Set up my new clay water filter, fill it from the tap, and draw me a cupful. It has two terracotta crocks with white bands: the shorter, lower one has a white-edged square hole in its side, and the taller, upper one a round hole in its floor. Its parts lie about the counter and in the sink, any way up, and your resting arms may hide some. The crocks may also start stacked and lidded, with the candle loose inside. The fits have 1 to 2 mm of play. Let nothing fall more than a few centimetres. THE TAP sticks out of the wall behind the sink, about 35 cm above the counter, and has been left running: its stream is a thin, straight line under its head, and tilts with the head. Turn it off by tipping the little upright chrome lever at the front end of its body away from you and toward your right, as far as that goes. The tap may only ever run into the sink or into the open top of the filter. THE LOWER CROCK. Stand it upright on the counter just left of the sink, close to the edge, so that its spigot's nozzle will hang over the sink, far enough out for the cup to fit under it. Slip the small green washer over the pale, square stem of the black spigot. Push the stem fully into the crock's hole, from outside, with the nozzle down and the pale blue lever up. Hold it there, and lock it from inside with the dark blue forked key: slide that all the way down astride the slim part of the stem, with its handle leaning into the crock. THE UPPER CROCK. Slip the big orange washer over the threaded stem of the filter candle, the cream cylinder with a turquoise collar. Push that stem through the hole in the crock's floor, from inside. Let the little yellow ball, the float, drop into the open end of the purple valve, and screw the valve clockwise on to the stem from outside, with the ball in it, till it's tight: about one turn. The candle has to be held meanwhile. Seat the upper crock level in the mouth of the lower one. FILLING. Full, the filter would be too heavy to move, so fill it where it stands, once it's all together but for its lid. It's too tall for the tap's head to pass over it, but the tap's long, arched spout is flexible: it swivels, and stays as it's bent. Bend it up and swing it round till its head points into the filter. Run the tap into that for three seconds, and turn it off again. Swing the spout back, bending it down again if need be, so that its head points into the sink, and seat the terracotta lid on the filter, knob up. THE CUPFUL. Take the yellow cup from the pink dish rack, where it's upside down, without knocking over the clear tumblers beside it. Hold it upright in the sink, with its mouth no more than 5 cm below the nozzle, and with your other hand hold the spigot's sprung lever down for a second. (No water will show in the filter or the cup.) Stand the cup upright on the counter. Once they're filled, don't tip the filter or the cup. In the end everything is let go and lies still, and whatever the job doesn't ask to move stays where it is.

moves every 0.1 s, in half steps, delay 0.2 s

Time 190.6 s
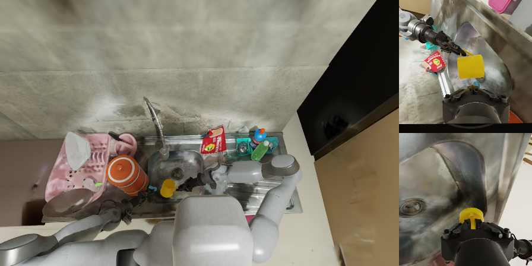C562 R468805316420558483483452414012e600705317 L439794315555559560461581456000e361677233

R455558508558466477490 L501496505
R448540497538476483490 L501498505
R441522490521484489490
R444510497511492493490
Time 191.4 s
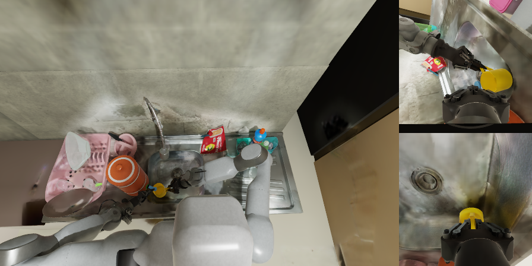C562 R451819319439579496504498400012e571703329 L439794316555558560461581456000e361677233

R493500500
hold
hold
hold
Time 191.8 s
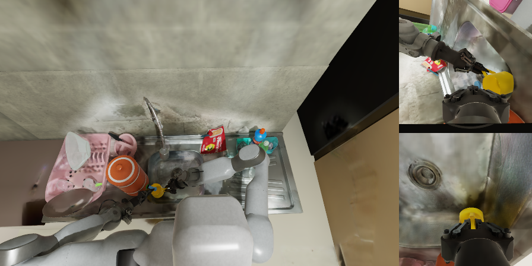C562 R448818319439579496504498400012e569705330 L439794316555558560461581456000e361678233

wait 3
L500502500
L498506499
L499514497
L499520497
L500524496
L499526495
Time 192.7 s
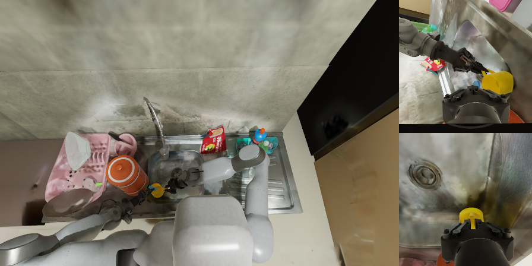C562 R448819319439579496504498400012e569705330 L439795316555558560461581457000e361679233

L499524495
L499522495
L499518495
L499514495
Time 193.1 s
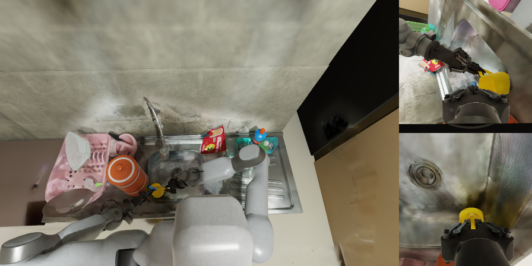C562 R448819319439579496504498400012e569705330 L439799316555558560461582457000e360683234

L497508493
L497506493
L497506493
L497506493
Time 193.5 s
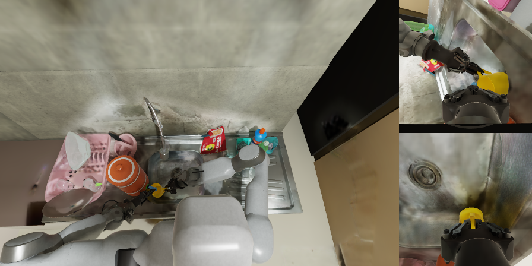C562 R448819319439579496504498400012e569705330 L439800317555558560462582457000e360685234

L497506493
L497506493
L498504496
hold
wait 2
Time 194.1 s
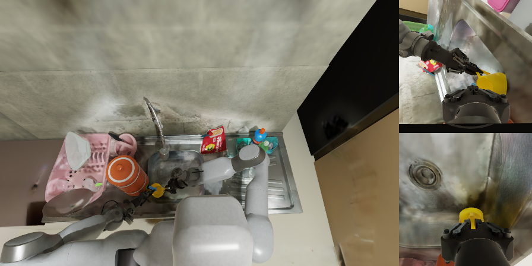C562 R448819319439579496504498400012e569705330 L439801316555558560461581457000e360684234

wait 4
L500494500
L500488500
L503470499
Re512514496 L503454502
R507500500e519516495 L501438498
R514500499 L500432493
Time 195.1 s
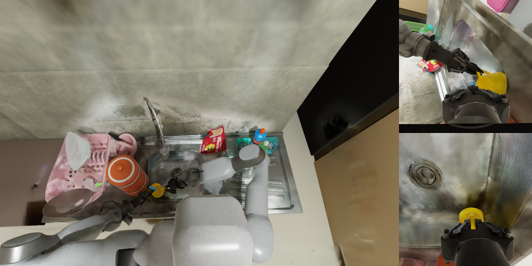C562 R448819319439580496504498400012e569706329 L438798315554559560461581456000e361680233

R533498499 L495432485
R547498500 L487436478
R563494507502502501490 L489454479
R570488511502506501490 L498468487
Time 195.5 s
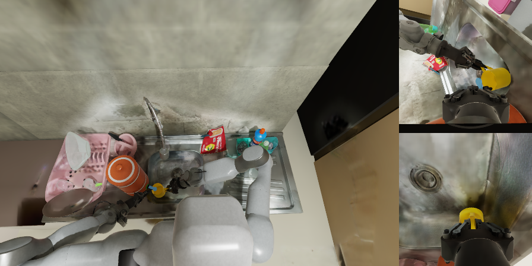C562 R452819319439579496504498400012e574706328 L434787312554559560460580456000e364667230

R595468524502516504490 L507480497
R612448534502524508490 L510486503
R627442541501530505490 L511490504
R630440540501532503490 L511490504
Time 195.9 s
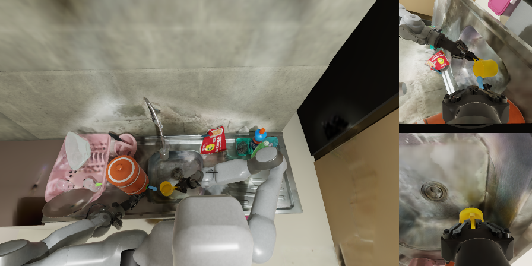C562 R467814321437577501497499400012e589702323 L432783309554560560460580456000e368659229

R626438538502532501490 L511490504
R629438537502532501490 L511490504
R627438536502532501490 L507494504
R626438538502532501490e597470360 L503496502
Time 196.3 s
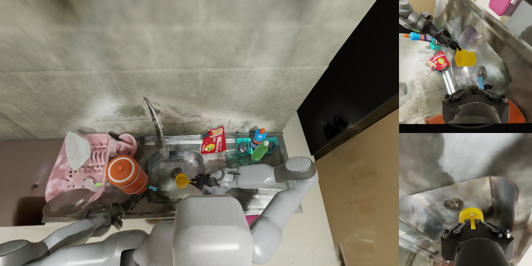C562 R491803328437576514476499403012e614693306 L433782309554559560461581456000e368659229

R629450537502534501490e586486351 L503498502e499496509
R633462539504536500490
R628482535503534499490
R619496531500532500490
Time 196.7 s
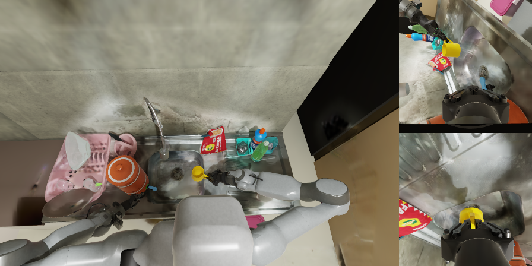C562 R517793335442576528456499410012e632689280 L433781310555558560461581457000e368659229

R588504524500524500490
R560504517500516500490
R526502506
R511500504
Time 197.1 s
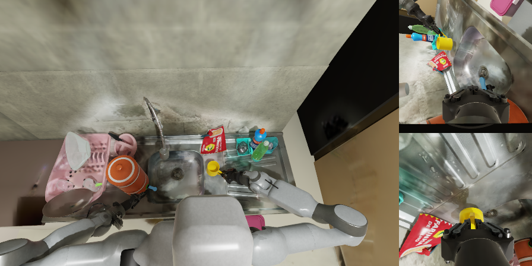C562 R537793340448576538440499420012e639694258 L434781310555558560461581456000e368659229

hold
hold
R502506501
R502510501499500497490
R500522500499500495490
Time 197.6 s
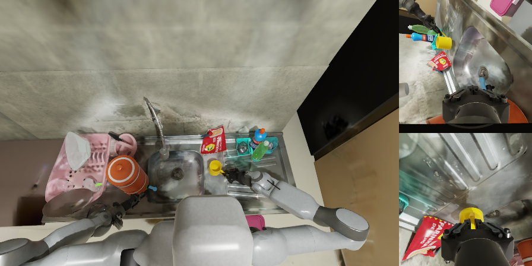C562 R539793340449576539438499421012e640695256 L433781310555558560461581456000e368659230

R497532498497502493490
R496530495496500495490
R494522494
R498510499
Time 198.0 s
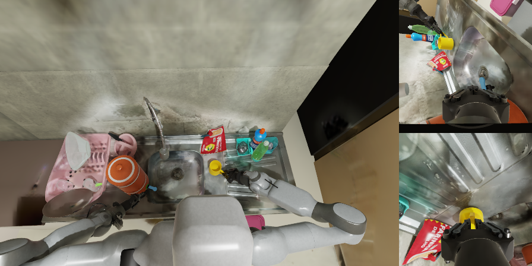C562 R539797341451578540437500422012e639693260 L433781310555558560461581456000e368659230

R499506497
hold
hold
hold
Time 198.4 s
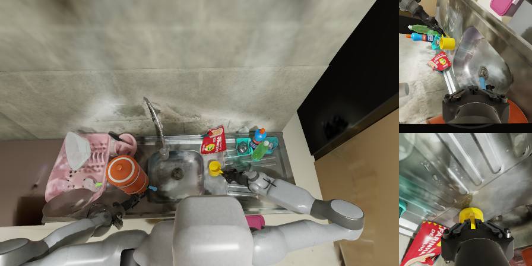C562 R538799341452579539437500422012e638693263 L433781310555558560461581456000e368659230

hold
R501500498498500499524
R500500500498502499524
R499498502500500500519
R498498499500500500505
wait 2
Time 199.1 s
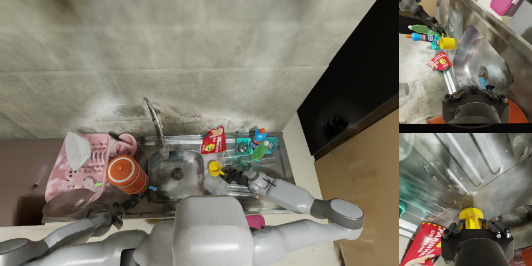C562 R538799341452579538437499422034e638693263 L433781310555558560461581456000e368659230

hold
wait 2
R507490497
R512480491
R523458486
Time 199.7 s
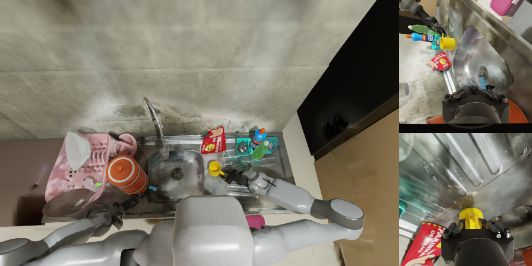C562 R539799340452579538437499422034e639693262 L433781310555558560461581456000e368659230

R531444479
R526448488
R519460495
R511480497
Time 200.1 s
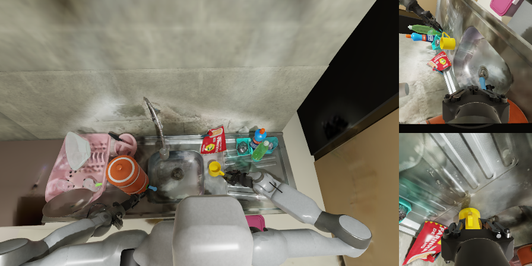C562 R543792336452580537438499422034e640697248 L433781310555558560461581456000e368659230

R503492502
hold
hold
hold
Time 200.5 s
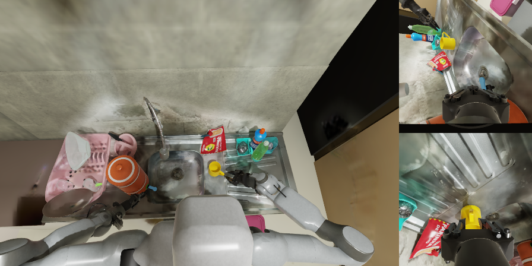C562 R545788335452579538437499423034e640701241 L433781310555558560461581456000e368659230

L500500500500500500535
L500500500500500500535
L500500500500500500528
L500500500500500500509
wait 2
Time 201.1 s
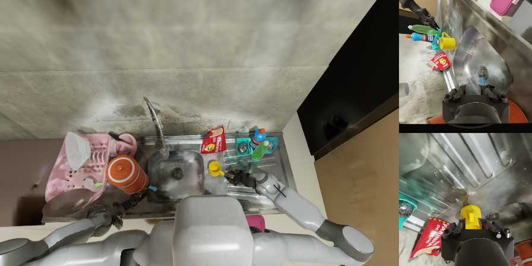C562 R545788335452579538437499422034e640701241 L433781310555558560461581456034e368659230

hold
hold
hold
hold
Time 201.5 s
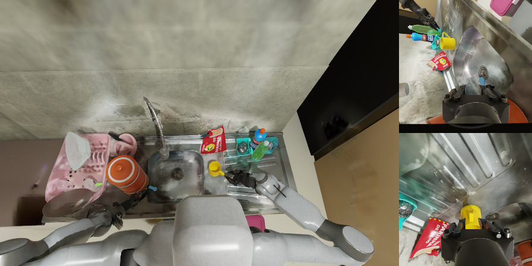C562 R545788335452579538437499422034e640701241 L433781310555558560461581456035e368659230

hold
hold
hold
hold
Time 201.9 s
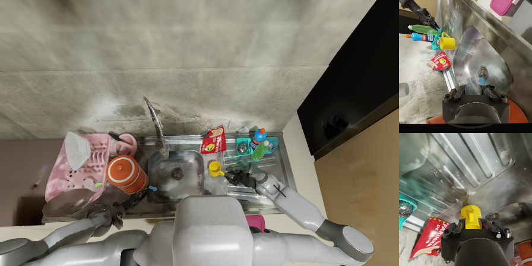C562 R545788335452579538437499422034e640701241 L433781310555558560461581456035e368659230

hold
hold
hold
hold
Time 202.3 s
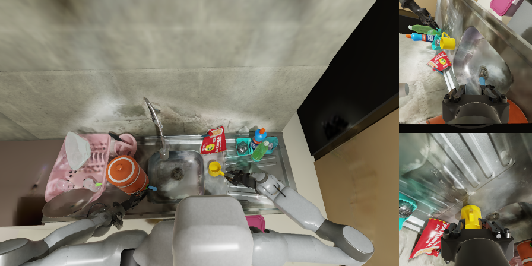C562 R545788335452579538437499422034e640701241 L433781310555558560461581456035e368659230

done
